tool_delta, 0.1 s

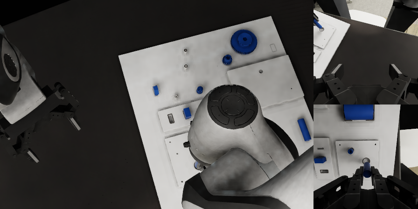R 90 933 180, -4 100 -3, 27 -2 -96, 15. L -184 828 193, 30 88 -37, -77 0 -64, 85. Camera 1017, 0 95 30, 100 0 0

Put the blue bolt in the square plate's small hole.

R502498506498503499485 L500500500500500500501
